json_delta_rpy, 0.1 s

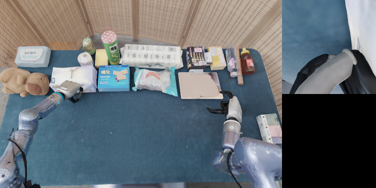R 499 -336 120, 59 66 -46, 78 -62 9, 93, tips -34 79 130, -50 158 131, -43 84 83, -61 79 76, -72 80 61. L 528 318 13, -25 -37 -89, 96 -23 -17, 0, tips 10 101 104, 33 111 136, 29 76 82, 46 82 73, 59 83 56. Camera 236 -5 874, 36 0 -93, 2 -100 1

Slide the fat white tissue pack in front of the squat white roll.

{"right": {"grip": 1.00}, "left": {"position": {"x": -1.9, "y": -1.0, "z": 0.2}}}
